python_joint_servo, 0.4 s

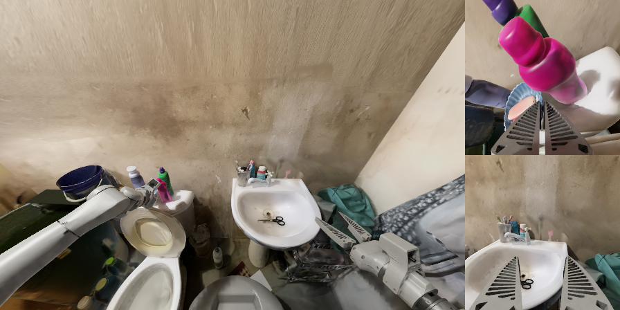R joints -115 0 36 -136 24 0 35, 341 -358 135, 95 19 -26, 19 -98 0, 93. L joints 59 59 3 -117 -35 62 12, 554 479 7, 65 27 -71, -25 -81 -53, 6. Base. Camera 50 24 619, 84 0 -54, 0 -100 0
right.servo_j([-2.003, -0.002, 0.634, -2.367, 0.426, -0.004, 0.616])
right.gripper.move(0.093)
left.servo_j([1.038, 1.033, 0.061, -2.039, -0.610, 1.089, 0.209])
left.gripper.move(0.006)
base.move(0.000, 0.000, 0.000)

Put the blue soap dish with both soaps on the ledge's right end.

right.gripper.move(0.094)
left.servo_j([1.190, 1.056, -0.215, -2.272, -0.712, 1.260, 0.222])
left.gripper.move(0.000)
